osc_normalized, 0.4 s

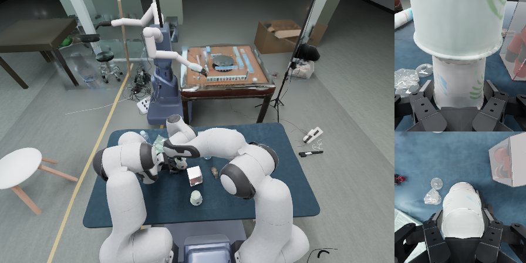R 520 152 157, -1 0 -100, -100 -8 1, 58. L 518 156 16, 26 -84 -47, -96 -29 0, 74. Camera -67 17 1117, 63 2 -78, 1 -100 -2

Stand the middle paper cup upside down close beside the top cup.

[-0.077, -0.065, 0.133, 0.000, 0.000, 0.000, -0.36, 0.000, 0.000, 0.000, 0.000, 0.000, 0.000, -0.99]
